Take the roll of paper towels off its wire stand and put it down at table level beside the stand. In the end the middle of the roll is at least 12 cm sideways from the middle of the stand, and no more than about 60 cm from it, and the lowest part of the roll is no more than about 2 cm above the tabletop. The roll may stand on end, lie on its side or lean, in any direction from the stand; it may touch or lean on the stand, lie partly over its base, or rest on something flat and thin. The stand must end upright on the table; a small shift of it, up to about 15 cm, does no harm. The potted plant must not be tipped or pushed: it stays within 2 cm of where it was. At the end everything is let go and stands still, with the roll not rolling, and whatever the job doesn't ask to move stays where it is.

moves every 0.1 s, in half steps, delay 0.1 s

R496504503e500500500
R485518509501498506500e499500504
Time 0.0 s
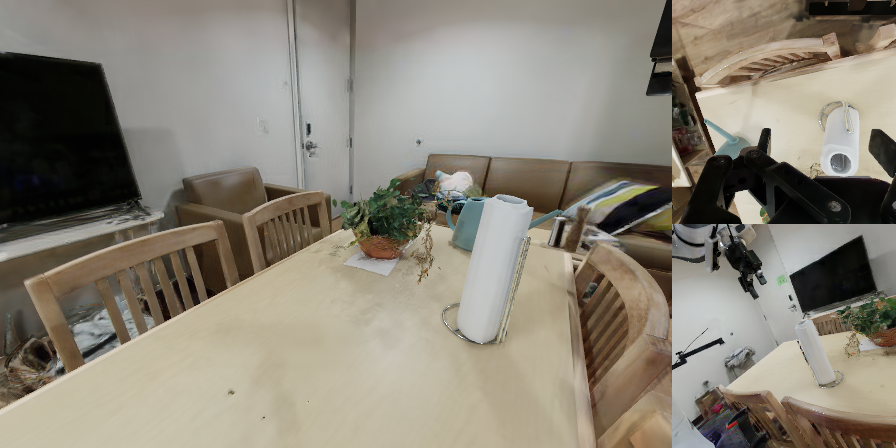C521 R603495344525595516425530441084e661421239

R468536516502496514500e497498509
R449556525504494522500e494498515
R438574529503492530500e493496519
R430584532504494534500e490496524
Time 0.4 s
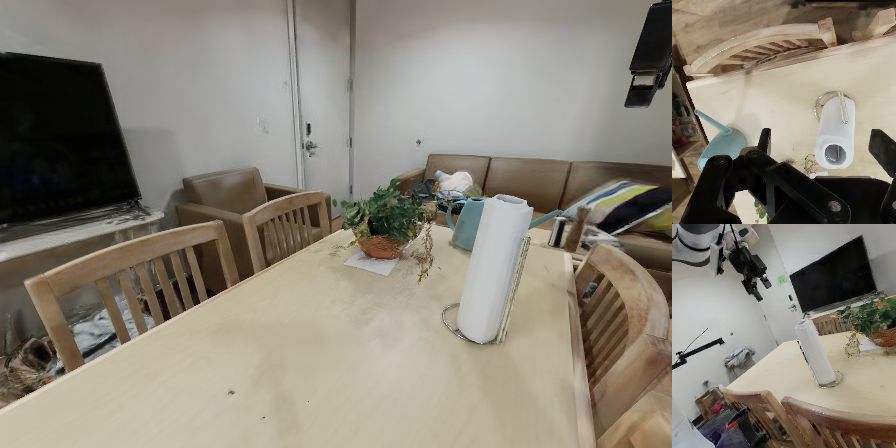C521 R598499346518596519425526440084e661421240

R429588534504494538500e491496528
R433588534507494539500e491496528
R439582535509496541500e491496528
R449574533511498539500e492496528
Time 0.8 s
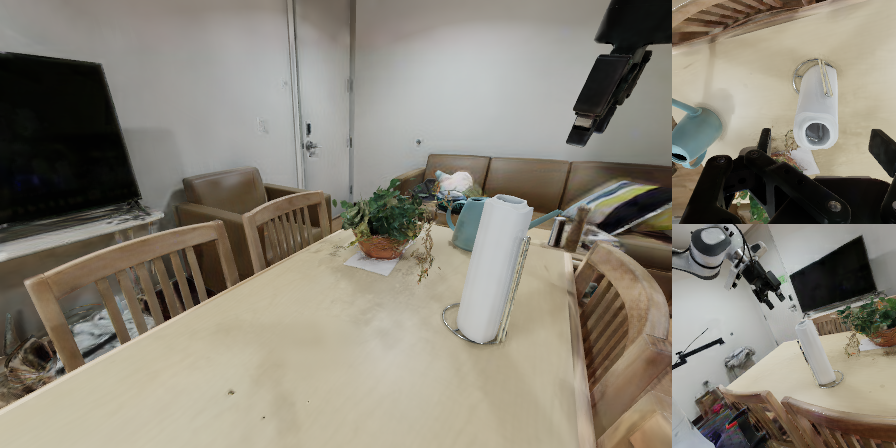C521 R587512352499597524422514439084e659421244

R460562529512502536500e494498525
R472552525514504532500e494498523
R483540521513504526500e495498519
R490530516510502521500e496500515
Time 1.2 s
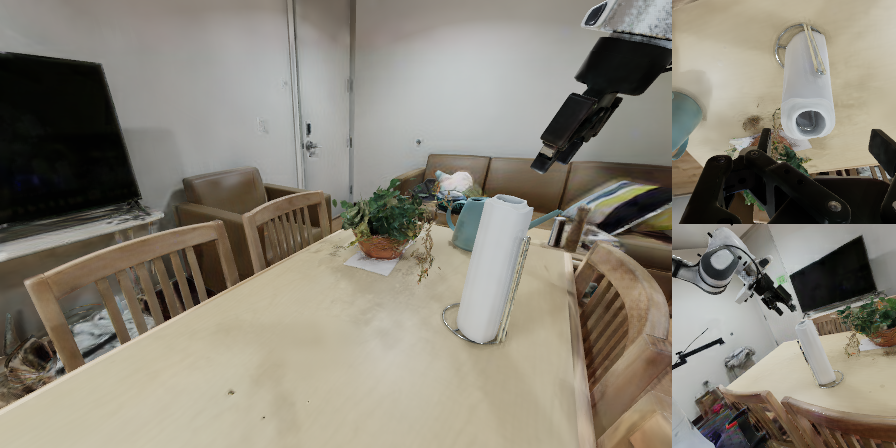C521 R581522357483594531419504442084e657420248

R494518511507500515500e500500510
R495508507504500510500e501500506
R496502503
R496500501
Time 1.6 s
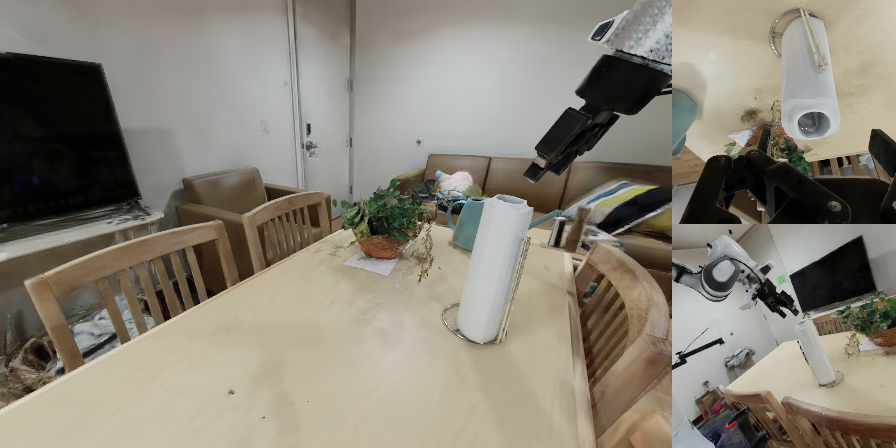C521 R581525359478591535417501444084e657420249

R496500501
R496500501
hold
hold
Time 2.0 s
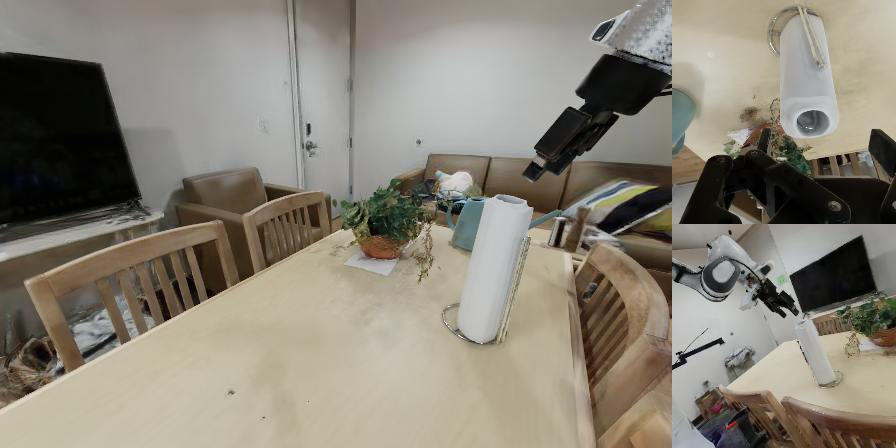C521 R580525359476591535417500444084e657420249

hold
hold
hold
hold
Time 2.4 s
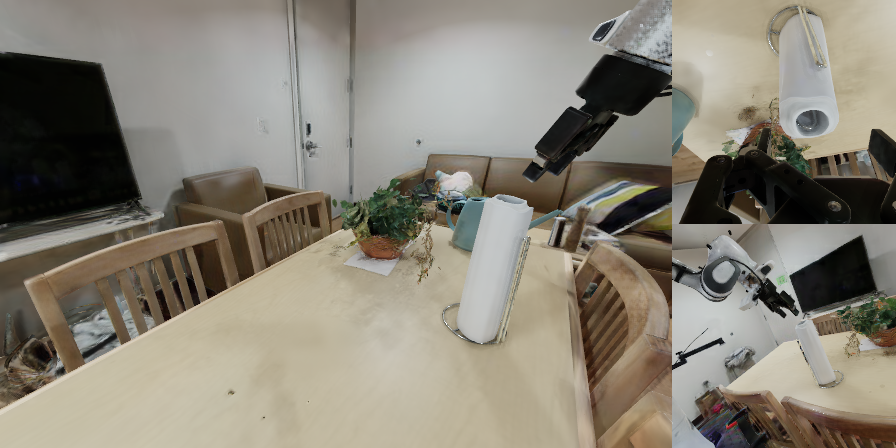C521 R580525359476591535418500443084e657420250

R492528512
R484554523
R479574530
R482562525
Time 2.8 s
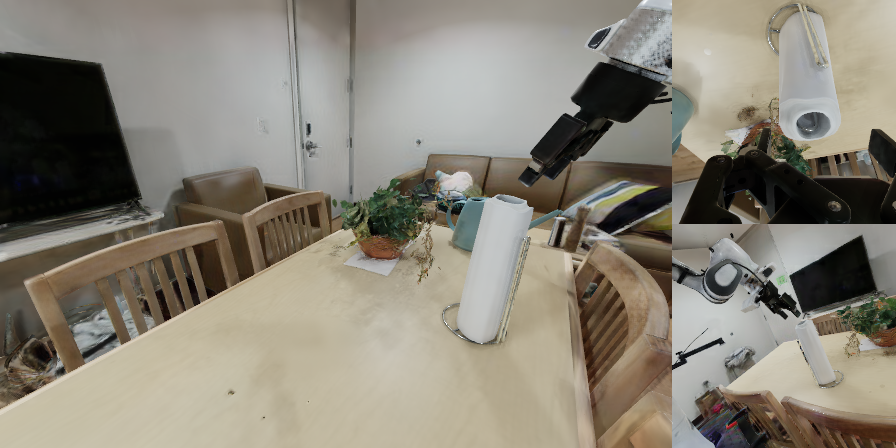C521 R579529360475590535418500443084e655420252

R482556525
R480544528
R480536528
R480532528
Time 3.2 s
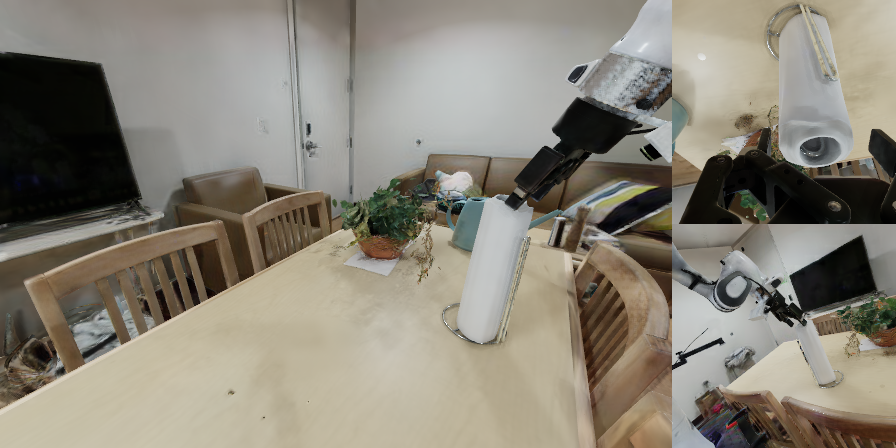C521 R578538362476591535418500443084e649420260

R482528525
R483524521
R485518519
R487516518
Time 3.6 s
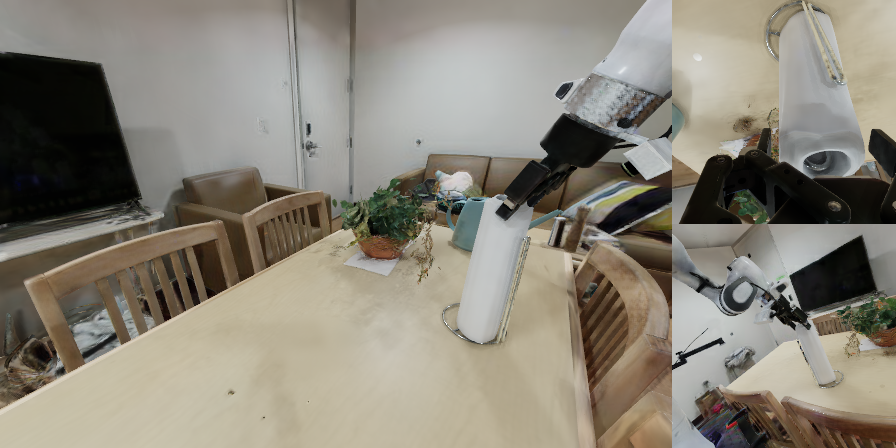C521 R576543364476591535418500443084e646421265

R487514516
R487514516
R486510514
R488506514
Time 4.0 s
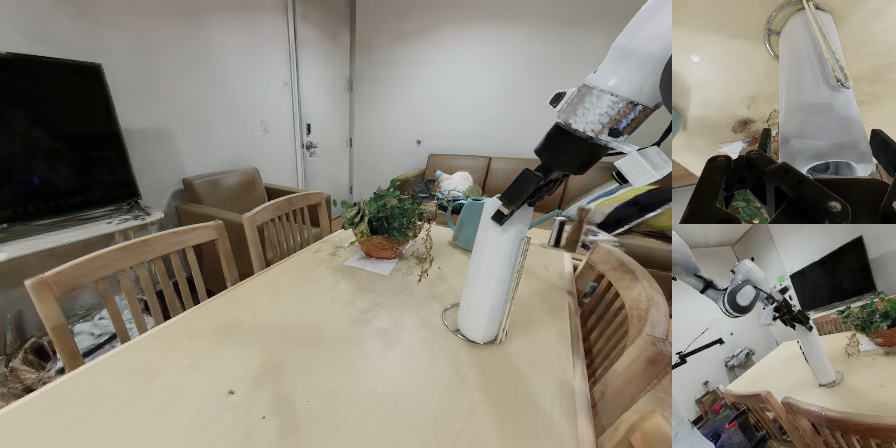C521 R576546365476591535418500443084e644422268

R490500512
R491498510
R491496510
R491496508
